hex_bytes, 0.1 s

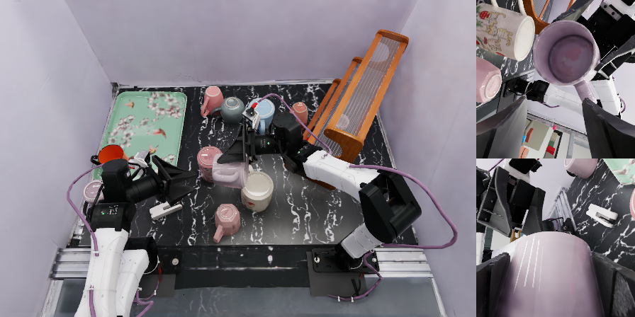R -41 719 420, -99 16 5, 16 88 44, 88. L -142 719 349, 76 33 57, 18 -94 29, 58. Camera 953, -1 86 50, 100 1 0

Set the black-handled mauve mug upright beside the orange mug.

7E67E68038307FA80925D7F27F781E8057FF7F558E
